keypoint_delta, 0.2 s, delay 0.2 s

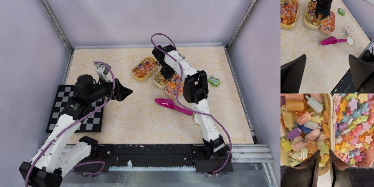R 147 898 611, 37 91 19, 69 -13 -71, 19. L -102 679 412, 73 29 62, 67 -47 -57, 86. Camera 953, -3 87 49, 100 4 0

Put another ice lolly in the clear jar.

R503494504497498508491503514 L500500500500500500500499500
